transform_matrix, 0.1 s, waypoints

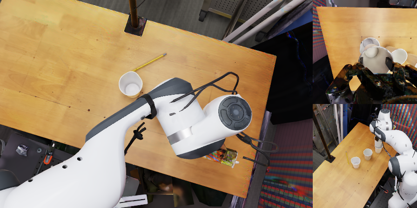R 478 -364 209, 3 2 -100, -11 99 1, 58. Camera 321 -256 1063, 19 6 -98, 39 -92 2
matrix: -0.994 -0.106 0.032 0.478 -0.105 0.994 0.018 -0.364 -0.034 0.015 -0.999 0.209; gripper: 0.058

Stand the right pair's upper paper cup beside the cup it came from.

matrix: -0.997 -0.080 -0.002 0.469 -0.080 0.997 0.004 -0.367 0.002 0.004 -1.000 0.222; gripper: 0.059
